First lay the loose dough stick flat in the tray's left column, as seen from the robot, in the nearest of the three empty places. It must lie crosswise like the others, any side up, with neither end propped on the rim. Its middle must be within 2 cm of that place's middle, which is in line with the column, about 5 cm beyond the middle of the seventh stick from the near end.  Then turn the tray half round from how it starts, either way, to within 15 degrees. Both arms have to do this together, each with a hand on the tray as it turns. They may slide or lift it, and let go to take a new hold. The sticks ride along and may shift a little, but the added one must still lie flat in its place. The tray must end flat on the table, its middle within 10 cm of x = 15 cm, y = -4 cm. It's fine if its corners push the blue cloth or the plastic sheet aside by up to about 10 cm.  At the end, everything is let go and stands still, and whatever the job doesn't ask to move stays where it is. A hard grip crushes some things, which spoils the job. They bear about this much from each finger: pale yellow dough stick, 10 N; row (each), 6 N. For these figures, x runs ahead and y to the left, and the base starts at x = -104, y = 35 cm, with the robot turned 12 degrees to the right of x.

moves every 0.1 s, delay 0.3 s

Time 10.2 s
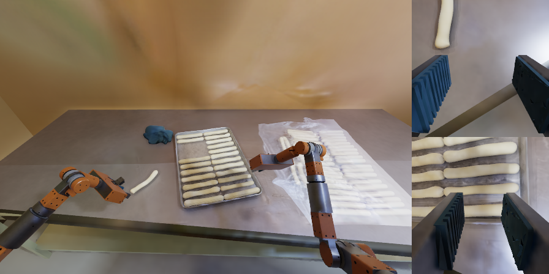C539 R560664386473587541596522518028e588640289 L402677365520591536578507438047e354634272 E500539

B518494500
B518494501
B518494501
B518494501
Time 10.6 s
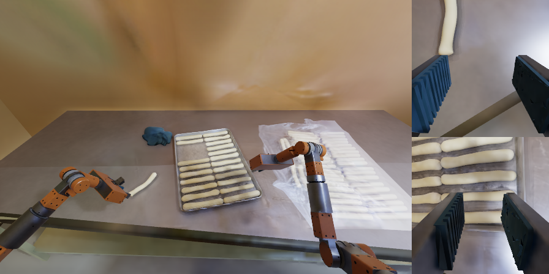C539 R559663386472587541596522519028e588639289 L401677364520591536579507439047e355633270 E500539

B518494500
B518494500
B518494501
B518494501
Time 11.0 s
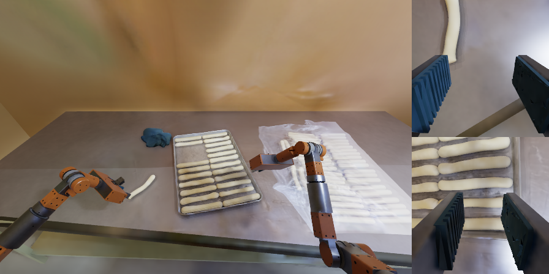C539 R562665386472587541596522519028e591640289 L404678364520591536579507439047e358635270 E500539

B518494501
B518494501
B518494501
B518494500
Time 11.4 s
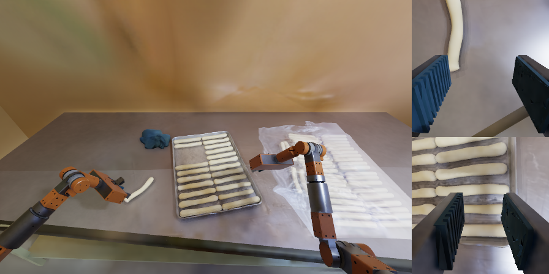C539 R561664388472587541596522518028e590640290 L403677365520591536579507439047e356634271 E500539

B518495500
B518495501
B518495501
B518494501
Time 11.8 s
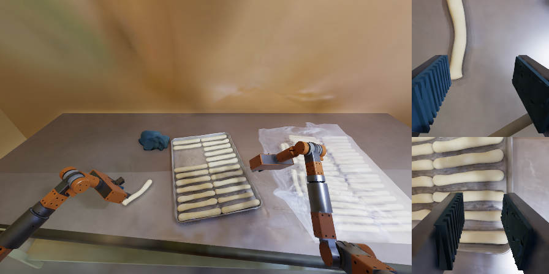C539 R565664386473587541596522517028e593640289 L406678366520591536578507438047e359635272 E500539

B518494501
B519494500
B519494500
B519494501
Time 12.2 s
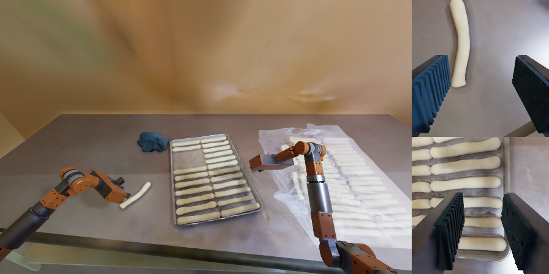C538 R561662386473587541596522518028e589637288 L403675365520591536578507438047e356632271 E500539

B518494501
B518494501
B518494501
B513496500
